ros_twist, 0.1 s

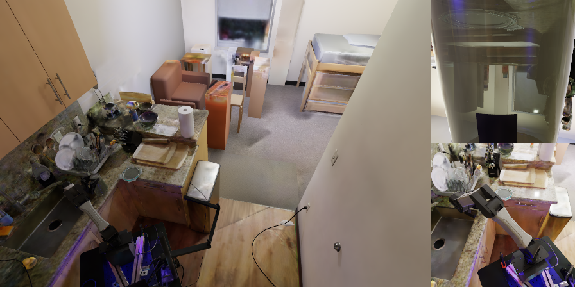R 535 81 180, 52 -81 -27, 84 55 -4, 70. Camera -786 -352 1499, 67 -29 -68, -40 -92 0

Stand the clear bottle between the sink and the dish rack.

twist: {linear: {x: 0.000, y: 0.000, z: 0.000}, angular: {x: 0.00, y: 0.00, z: 0.00}}
gripper: {position: 0.065}
